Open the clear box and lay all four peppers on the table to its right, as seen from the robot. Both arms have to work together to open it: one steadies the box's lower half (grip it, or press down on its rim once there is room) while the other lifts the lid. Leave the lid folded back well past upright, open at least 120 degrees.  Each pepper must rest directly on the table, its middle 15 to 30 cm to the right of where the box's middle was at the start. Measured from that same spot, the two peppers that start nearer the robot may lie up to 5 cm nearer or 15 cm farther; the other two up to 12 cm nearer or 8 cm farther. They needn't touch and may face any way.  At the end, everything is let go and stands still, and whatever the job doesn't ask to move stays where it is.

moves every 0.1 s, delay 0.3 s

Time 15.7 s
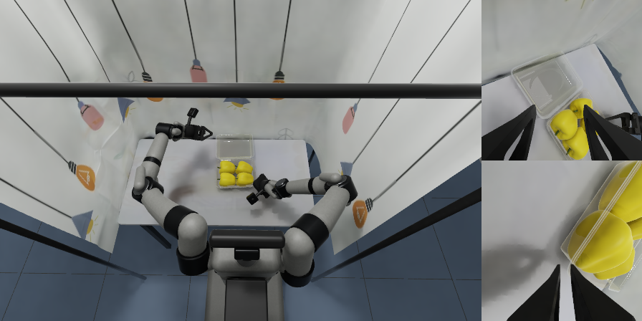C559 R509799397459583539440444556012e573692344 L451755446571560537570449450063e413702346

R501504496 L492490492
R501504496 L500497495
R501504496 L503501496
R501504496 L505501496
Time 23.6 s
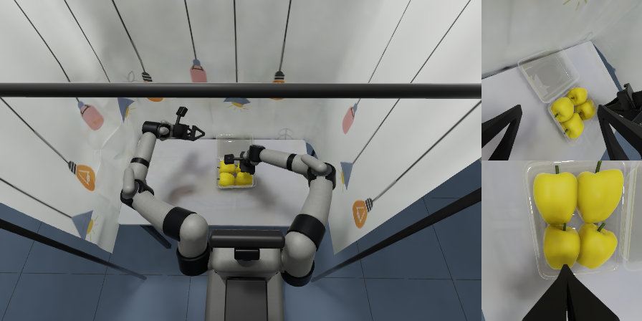C559 R495780408479598504503497600000e558688353 L443747441572560536569448449088e408696341

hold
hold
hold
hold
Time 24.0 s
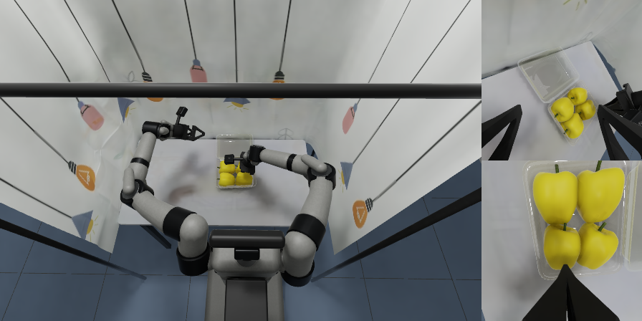C559 R495780408479598503504497600000e558689353 L443747441572560536569448449088e408696341

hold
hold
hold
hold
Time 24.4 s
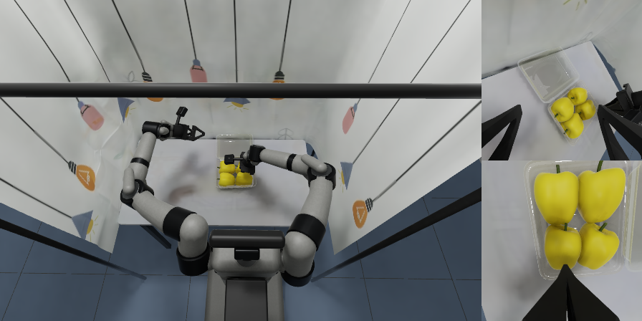C559 R495780407479598503504498600000e558689353 L443747441572560536569448449088e408696341

R500502499500504500540
R499503497500507500540
R499507497500509499540
R499512496499508499540
R500511497499506499529
R499509499500503500515
R500508501
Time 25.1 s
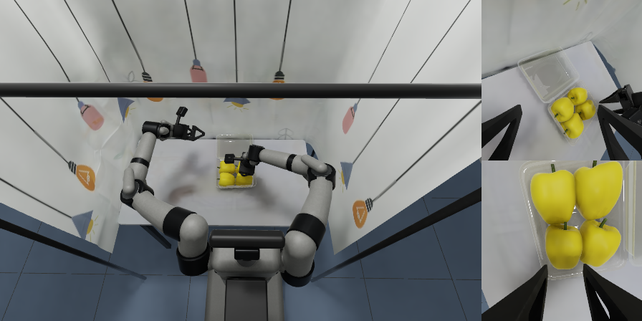C559 R495781407480598503513499599049e558690353 L443747441572560536569448449088e408696341

R500509502
R499509501
R499508500
R499506501
